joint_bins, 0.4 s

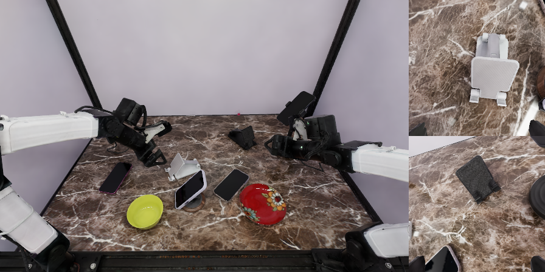R joints 23 69 36 -3 -5 23, 333 -264 145, 73 35 -58, 15 -92 -37, 95. L joints -29 91 65 -33 15 25, 324 171 127, 30 -46 -83, -84 -54 -1, 95. Camera -179 -7 635, 76 1 -65, 0 -100 -2

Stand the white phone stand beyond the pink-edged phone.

128 128 128 128 128 128 255 125 137 128 138 130 130 255
